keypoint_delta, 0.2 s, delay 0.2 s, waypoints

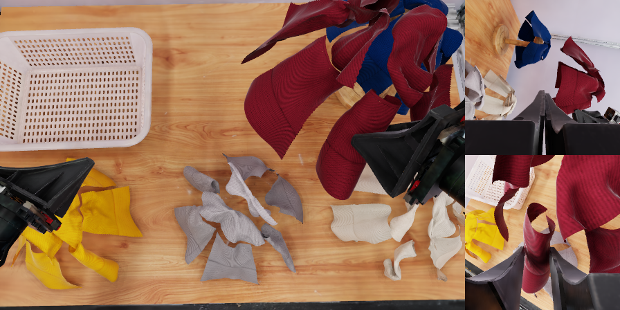R 153 397 139, -53 38 76, 84 34 42, 27. L -195 473 126, 44 22 87, 10 -98 20, 0. Camera 823, 0 96 28, 100 0 0

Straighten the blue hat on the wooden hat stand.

R497506507527516512481496488 L499502500502496500502497500
